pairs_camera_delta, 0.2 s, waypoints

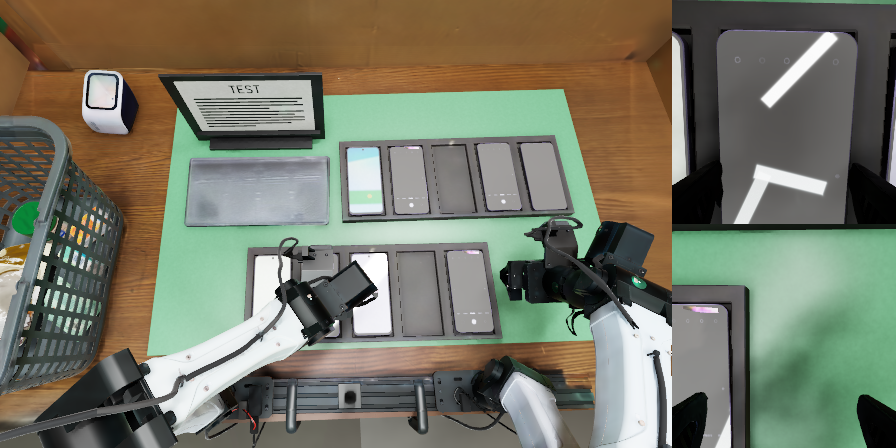R 359 93 706, -2 0 100, 100 -3 2, 89. L -32 135 746, -1 -1 100, 100 -2 1, 75. Camera 791, 0 -33 -94

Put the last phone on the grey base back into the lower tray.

R: position x=+0 y=+0 z=+0 grip=+1 | L: position x=+0 y=+2 z=+6 rotation rx=+0.0 ry=-0.1 rz=+0.0 grip=-9
